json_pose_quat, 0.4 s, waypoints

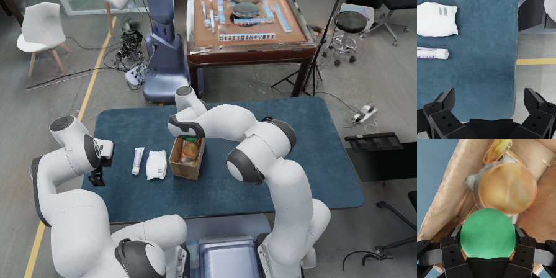R 533 124 140, 0 -1 -100, -29 96 0, 57. L 260 452 302, -2 -2 -100, -100 -2 2, 85. Camera -189 39 1192, 55 0 -83, -4 -100 -2
{"right": {"position": [0.533, 0.124, 0.140], "rotation": [0.001, 0.146, -0.989, 0.002], "gripper": 0.057}, "left": {"position": [0.260, 0.452, 0.302], "rotation": [0.013, 0.714, -0.700, 0.002], "gripper": 0.085}}

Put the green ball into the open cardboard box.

{"right": {"position": [0.532, 0.123, 0.147], "gripper": 0.072}}
